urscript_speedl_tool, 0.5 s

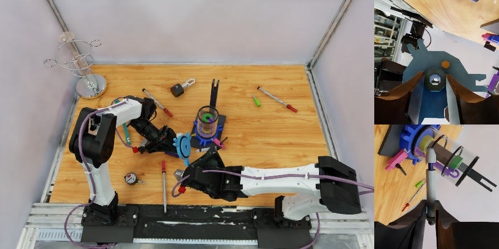R 72 806 360, -17 56 81, -42 -79 45, 11. L -52 852 394, 68 59 -43, 28 34 90, 26. Camera 962, -2 86 50, 100 2 0

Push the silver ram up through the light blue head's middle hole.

speedl(in_tool([0.000, 0.002, 0.001, -0.01, 0.00, 0.00]), a=5) # right
rq_move(255) # right
speedl(in_tool([0.000, 0.000, 0.000, 0.00, 0.00, 0.00]), a=5) # left
rq_move(255) # left
